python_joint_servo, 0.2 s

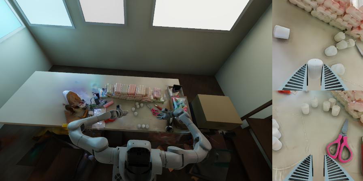R joints -25 -70 -37 -99 29 -28 54, 516 -232 71, 23 55 -80, 92 -38 0, 28. L joints -15 72 94 -123 -129 6 41, 537 146 75, 50 -29 -82, 14 -90 40, 35. Camera -114 29 1327, 63 1 -78, 6 -100 3
right.servo_j([-0.439, -1.227, -0.651, -1.723, 0.506, -0.488, 0.949])
right.gripper.move(0.028)
left.servo_j([-0.259, 1.249, 1.635, -2.141, -2.260, 0.099, 0.709])
left.gripper.move(0.035)

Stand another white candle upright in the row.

right.gripper.move(0.030)
left.servo_j([-0.218, 1.300, 1.656, -2.221, -2.144, 0.047, 0.660])
left.gripper.move(0.029)
